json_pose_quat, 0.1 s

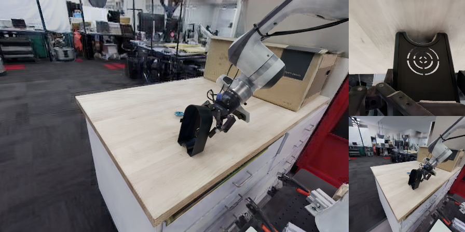R 446 162 72, 9 75 -65, -99 12 1, 88. Camera 108 563 397, 68 -55 -48, -59 -80 9
{"arm": {"position": [0.446, 0.162, 0.072], "rotation": [0.309, -0.602, 0.681, 0.278], "gripper": 0.088}}

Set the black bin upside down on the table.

{"arm": {"position": [0.448, 0.168, 0.067], "rotation": [0.310, -0.603, 0.680, 0.278], "gripper": 0.084}}
